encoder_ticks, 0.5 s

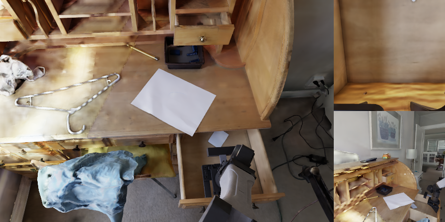R joints -36 114 64 -34 -4 -36, 252 -202 119, 13 -1 -99, 0 -100 1, 74. Camera 156 -11 912, 48 -3 -87, -6 -100 0
1634,3346,2781,1659,2000,1636,74

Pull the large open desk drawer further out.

1565,3273,2654,1680,2010,1565,74
